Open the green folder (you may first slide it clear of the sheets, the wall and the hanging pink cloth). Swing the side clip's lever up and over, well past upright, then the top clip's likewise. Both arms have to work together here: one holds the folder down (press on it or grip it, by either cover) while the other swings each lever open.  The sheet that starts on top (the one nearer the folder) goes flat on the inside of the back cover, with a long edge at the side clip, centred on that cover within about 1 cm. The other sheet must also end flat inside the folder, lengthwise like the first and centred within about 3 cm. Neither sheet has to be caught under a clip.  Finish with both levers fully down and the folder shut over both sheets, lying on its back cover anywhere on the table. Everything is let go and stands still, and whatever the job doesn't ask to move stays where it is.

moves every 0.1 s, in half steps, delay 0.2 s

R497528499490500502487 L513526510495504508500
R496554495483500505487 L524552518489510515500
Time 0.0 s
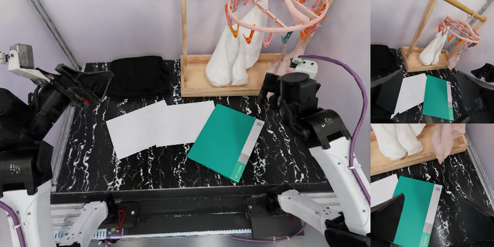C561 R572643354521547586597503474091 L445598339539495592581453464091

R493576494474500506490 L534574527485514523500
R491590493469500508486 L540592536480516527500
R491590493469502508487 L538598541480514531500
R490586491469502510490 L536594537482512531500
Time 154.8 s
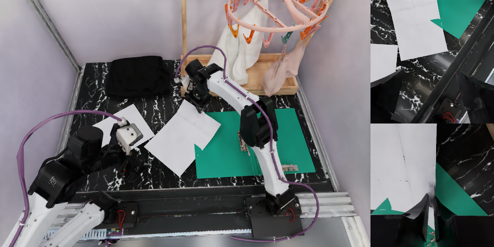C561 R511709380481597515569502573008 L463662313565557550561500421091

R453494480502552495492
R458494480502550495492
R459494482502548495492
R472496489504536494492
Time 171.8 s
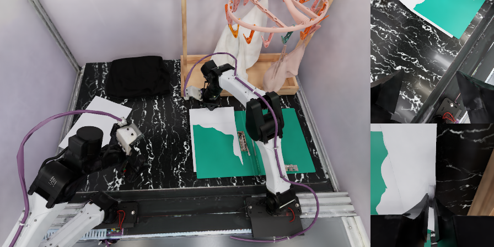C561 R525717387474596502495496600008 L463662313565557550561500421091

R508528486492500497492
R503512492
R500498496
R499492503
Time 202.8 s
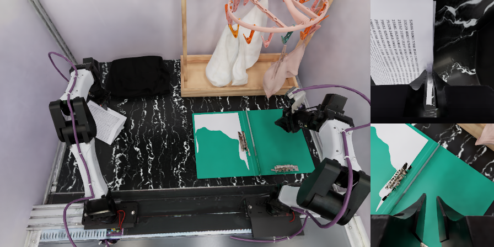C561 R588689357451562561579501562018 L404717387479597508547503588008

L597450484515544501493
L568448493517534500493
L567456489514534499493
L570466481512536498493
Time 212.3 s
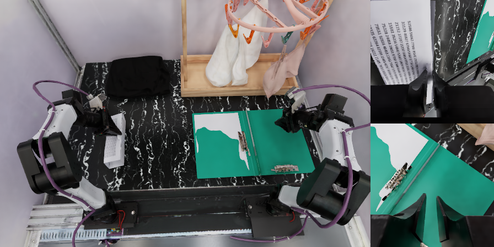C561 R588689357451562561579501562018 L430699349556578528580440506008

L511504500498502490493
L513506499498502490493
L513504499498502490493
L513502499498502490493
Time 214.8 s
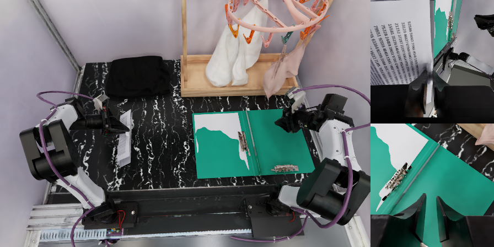C561 R588689357451562561579501562018 L441694350586542528543410503008

L520488501503500464493
L514498499502500473493
L508500499502500484493
L506504498503500490493
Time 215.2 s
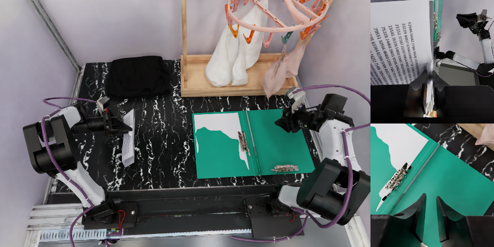C561 R588689357451562561579501562018 L444693350592526529527404503008

L504508499502500493493
L504506499
L503504501
hold
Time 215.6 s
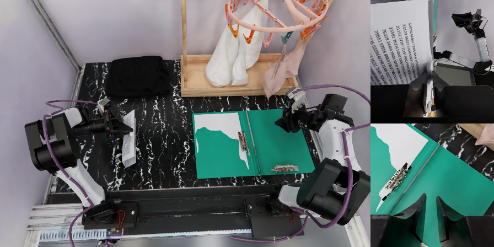C561 R588689357451562561579501562018 L444694349593522529522403503008

hold
hold
hold
hold
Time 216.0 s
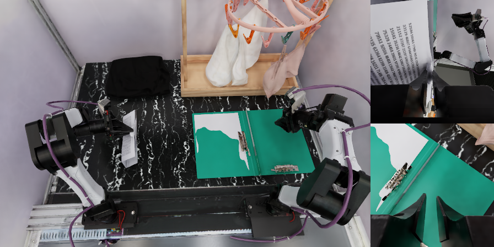C561 R588689357451562561579501562018 L444695350593522529522402502008

hold
hold
hold
hold
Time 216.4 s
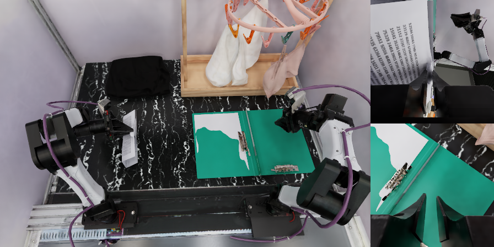C561 R588689357451562561579501562018 L444695350593520529521402502008

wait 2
L487494499
L475490497
L476488499
L478486500
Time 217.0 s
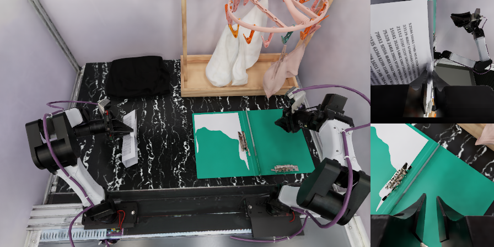C561 R588689357451562561579501562018 L444695349594520529521402501008

L489486498499500503517
L493488498499500503517
L494490500499500503516
L493492503
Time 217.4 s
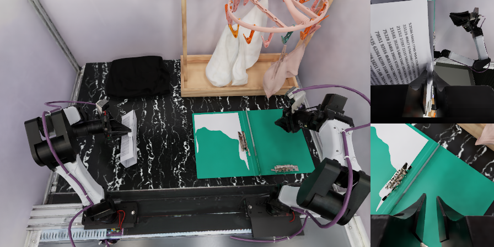C561 R588689357451562561579501562018 L443694349594519529520402501016

L493492503
L494496502
L496500500
hold
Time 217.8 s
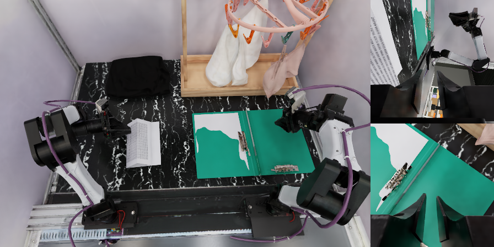C561 R588689357451562561579501562018 L442693350594519529520402501025

hold
L493466498499500515500
L486428497498500527500
L480418499498500539500
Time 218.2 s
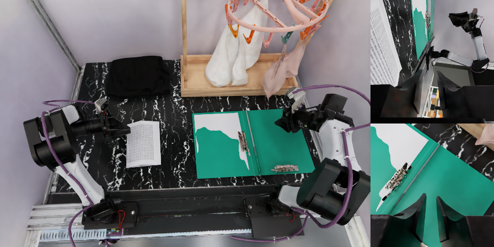C561 R588689357451562561579501562018 L442693350594520529520402502025

L478420498499500548500
L480446493493498548500
L481470490485498549500
L479480491483496550500
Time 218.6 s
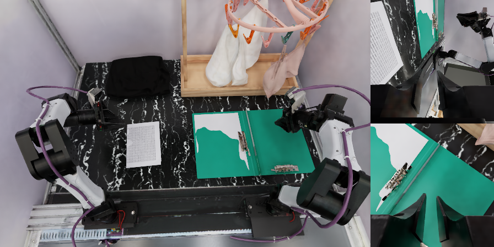C561 R588689357451562561579501562018 L439681351589535530538408497025

L480476493488496552500
L491480493491498538500
L499488492494500524500
L502498495494500511500
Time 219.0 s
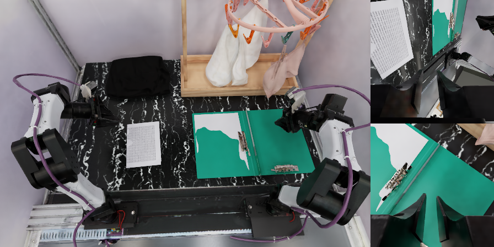C561 R588689357451562561579501562018 L434677350577556530558419502025

L505504496494500507500
L506500500
L507500502
L506498504
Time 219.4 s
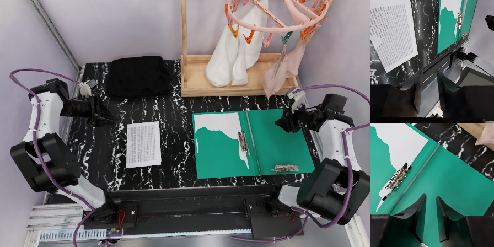C561 R588689357451562561579501562018 L433676349573562528564423504025

L503496503
L501496504
L500496504
L499498503
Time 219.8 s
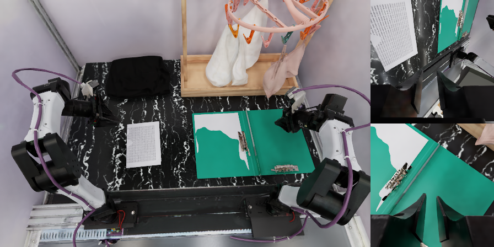C561 R588689357451562561579501562018 L434677349573563527564424505025

hold
R454502498492510497505 L498510494520492514495
R407504498486518492505 L496520489536484527495
R367506496480526488506 L495532483549476539491
R364502497480538486500 L489534489557472547494
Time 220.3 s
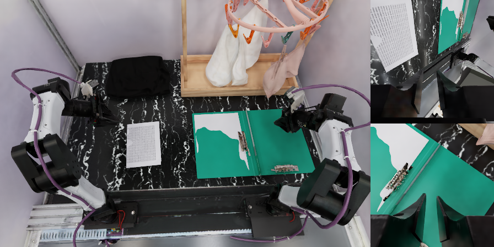C561 R584689356451563560578502562020 L434677348571564530566425504022

R383504507477550485505 L481540507559470548491
R393514512475558484500 L474548516559468548495
R394514515476562483505 L471550520559466548494
R392500525482562481500 L469544521562464549500
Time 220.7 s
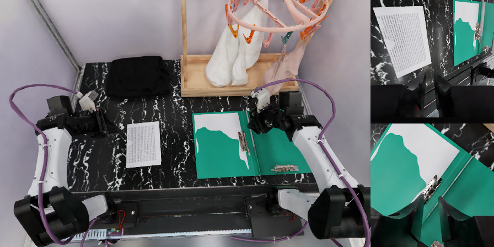C561 R558690353456573552579504561026 L436680341553566554580441493012

R389490528489562483505 L467536521565462550491
R389490524490560485500 L466528522565462550494
R393500516493554488500 L465516526548468535500
R397508510494550490500 L466504533530474523500
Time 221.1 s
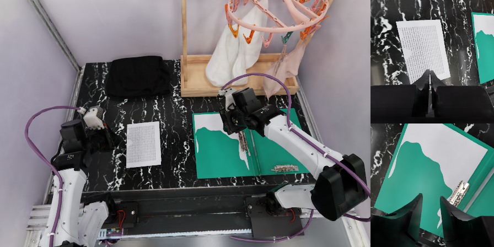C561 R536693352472584547588504547031 L436688338532557576592463489001

R398514508497542493500 L464494535517478511500
R395516506500538494500 L472504528507484506500
R393518505502534495500 L484508519503490503500
R391518506503532497500 L489510515503494503500
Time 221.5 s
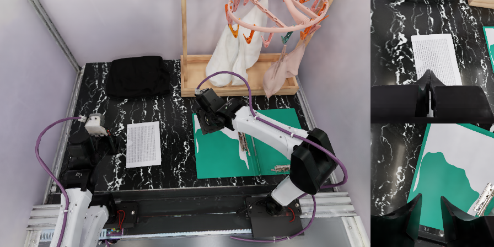C561 R517697352483588543594502533032 L433688339518546587597476493000

R388518505503530497500 L492512512
R388518505503530497500 L495508508
R388518505504528494500 L498498507
R391520502503528492500 L500494504
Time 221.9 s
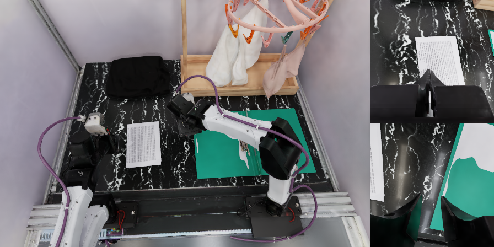C561 R497702350488590541597502525032 L432689341515546587597477496000

R394522498502526493500 L499496503
R398524497501526491500
R442516499503522490500
R485506499505516490500
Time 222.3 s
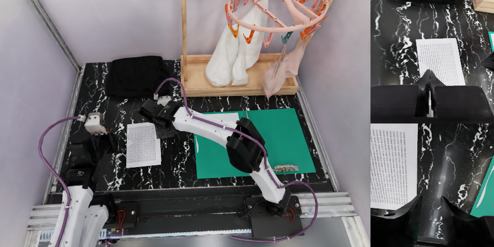C561 R475706350490591540598503517032 L431689342514545588597477496000

R525498499506514487500
R527484509507510491500
R520482514510508494500
R517482515510508494500
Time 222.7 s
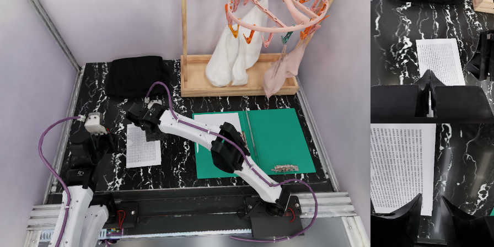C561 R468710348494592538599501512032 L431689342514545588597477496000

R512482515509506496500
R507482512508504499500
R500482511507502502500
R497484508
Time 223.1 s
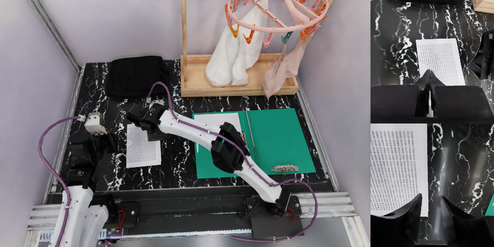C561 R471710348499592540599497510032 L431689342514545588597477496000

R495484504
R494486502
R494486502
R494488500
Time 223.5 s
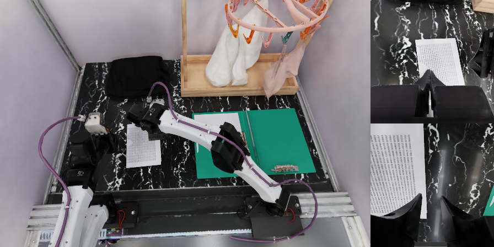C561 R471710349500591542600496509032 L432689342515545588597477495000

R494490502
R494496500
R496502501
R497504499
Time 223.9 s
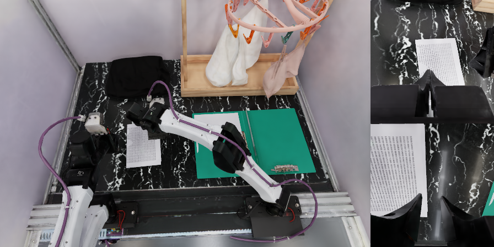C561 R471708349499590543600497509032 L432689342515545588597477495000

R497506499
R499506498
R499506498
R499506498
R499506498
R501506497
R501506497
R489532500493500498500
R480554504489500498500
R474570504486500497500
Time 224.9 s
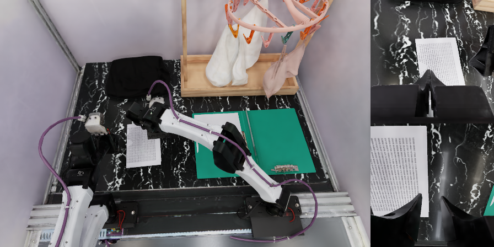C561 R470707350498590543600499509032 L432689341515545588597477495000

R486578497486500492500
R506588489482500488500
R515576488482500488500
R512566491484500491500
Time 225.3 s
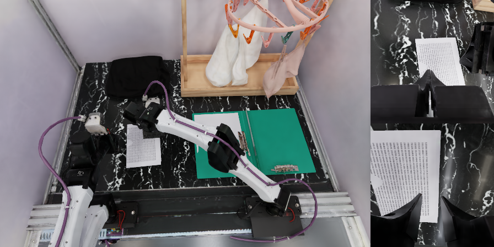C561 R465711351494591541600502509032 L432689341515545588597477495000

R512562493486500491500
R513562495488500492500
R510558494491500493500
R510556494493500492500
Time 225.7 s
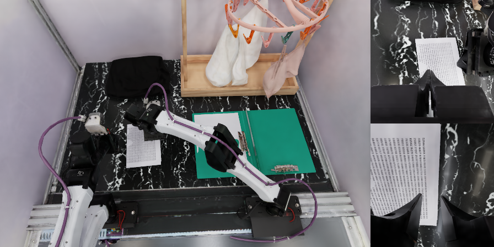C561 R465716350495593537600501509032 L432689341515545588597477495000

R512560493493500492500
R515562494492500490500
R514566492492500490500
R514558492493500492500
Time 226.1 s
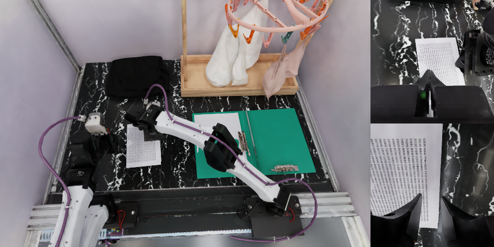C561 R465718351495593537600502509032 L432689341515545588597477495000

R517558493492500490500
R518554491492500490467
R515544494495500491467
R515544494495500491478
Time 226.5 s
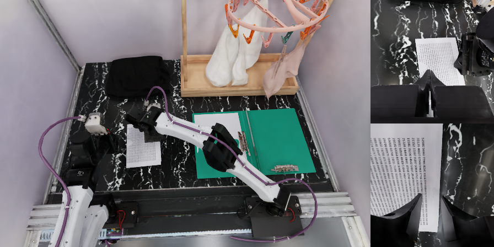C561 R465720350495593537600502509027 L432689341515545588597477495000

R517544493494500490500
R515538494495500491500
R511532496495500493500
R509520496496500495500
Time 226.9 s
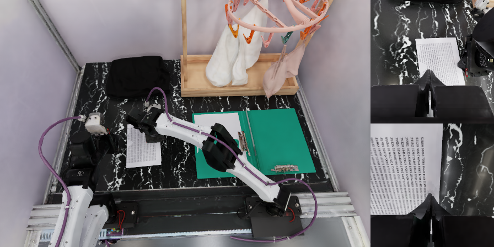C561 R465722350496593536600501509000 L432689341515545588597477495000

R509516496496500495500
R509516496496500495500
R509516496496500495500
R509514496
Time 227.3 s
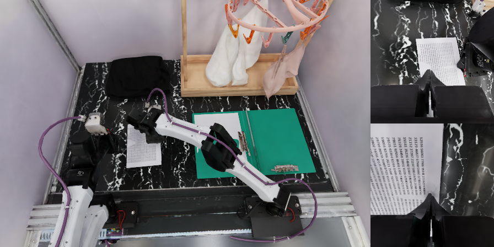C561 R466723350496593536600500509000 L432689341515545588597477495000

R509514496
R507514497
R507514497
R507514497
R507514497
R507514497
R507514497
R507514497
R507514497
R504496499497500499500
R500478500497500503500
R506476500495500508515
R510474498491500514515
R516474498489500517528
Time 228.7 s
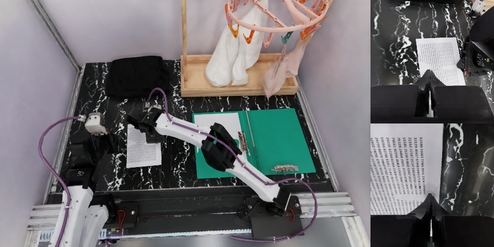C561 R466723350496594534600501509000 L432689341515545588597477495000

R528472500489502517518
R530482499491500510512
R526492501
R519494499
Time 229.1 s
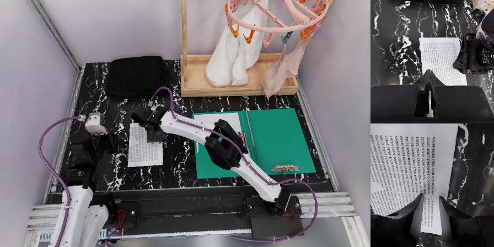C561 R465723350485594530599513508027 L432689341515545588597477495000

R519498499
R521506498502498493500
R521512498502498493500
R521518498501498491500
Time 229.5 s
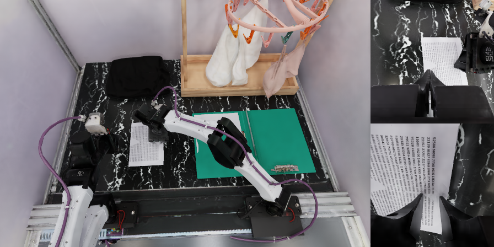C561 R466723350483594528598516507028 L432689341515545588597477495000

R521516498501498491500
R520516496501498491500
R521516498501498491500
R521516498501498491500
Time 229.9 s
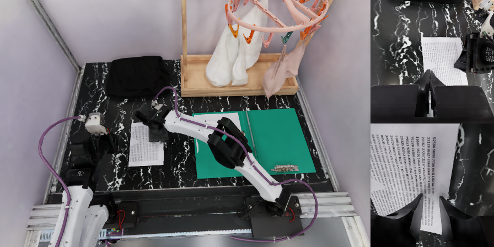C561 R466723350482594528598516507028 L432689341515545588597477495000

R521516498501498491500
R521516498501498491500
R521516498501498491500
R521516498500498489500
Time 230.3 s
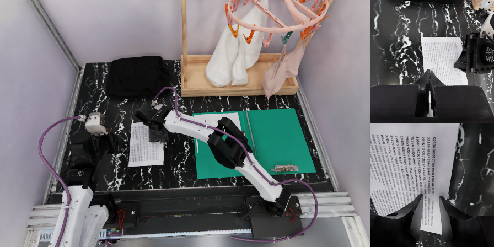C561 R466723350482594528598517508028 L432689341515545588597477495000

R521516498500498489500
R521516498500498489500
R521516498500498489500
R521516498500498489500
R521516498500498489500
R513502499500498489500
R506486500500498489500
R506470500501500487500
R508454499505500485500
R517456500506500483500
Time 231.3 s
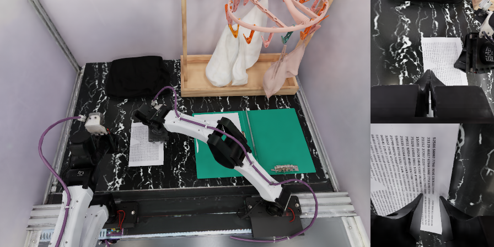C561 R466723350483595527599515507028 L432689341515545588597477495000

R524458501508502482500
R525460503509502484500
R521462505510502487500
R517462504509504490500
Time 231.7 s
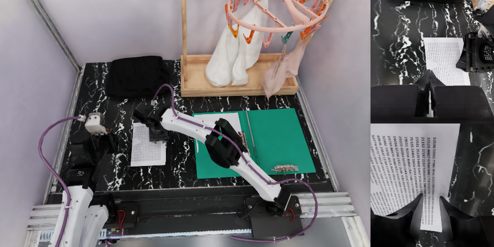C561 R468723350492596526600507506028 L432689341515545588597477495000

R516462507509504490500
R511460506510504492500
R505460509509502495500
R503460507510502498500
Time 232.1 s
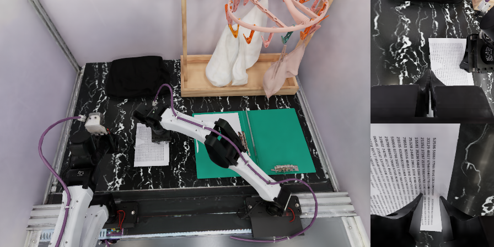C561 R472723350498597525600500506028 L432689341515545588597477495000

R499460509511502500500
R497460508511502500500
R497460508511502500500
R495460510511502502500
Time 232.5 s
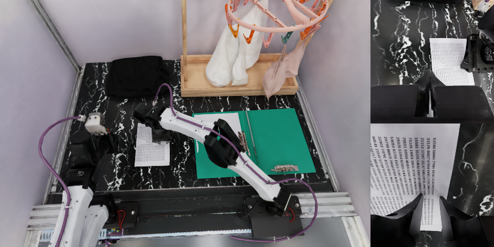C561 R473723350500597525600498505028 L432689341515545588597477495000

R488466507509500507500
R483472505507500508500
R481472501505498509500
R481474501504498509500
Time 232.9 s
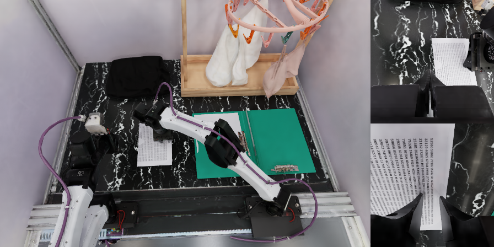C561 R475722351505596527600494504028 L432689341515545588597477495000

R485476499504498509500
R488478502503500507500
R491480504503500507500
R494490502
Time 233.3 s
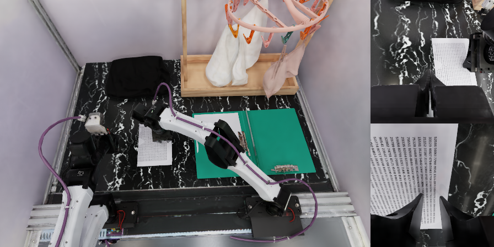C561 R474721350503596529600495505028 L432689341515545588597477495000

hold
R501508497
R503510497
R505510496
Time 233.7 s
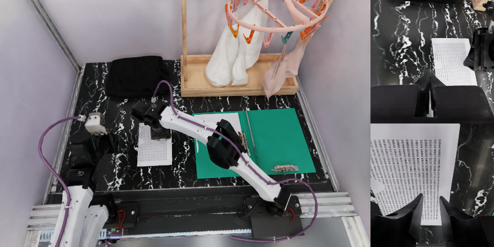C561 R472717351500595531600499505028 L432689341515545588597477495000

R505510496
R505510496
R505510496
R505510496
R503508497
R501504497
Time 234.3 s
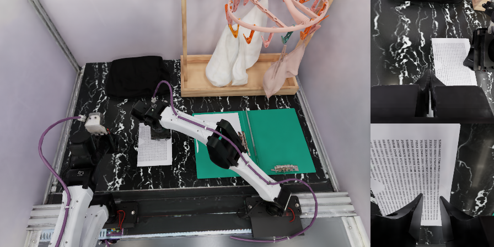C561 R472718351500595531600498505028 L432689341515545588597477495000

hold
hold
R500476500503500501508
R501452502506500500508
R501436502511500500505
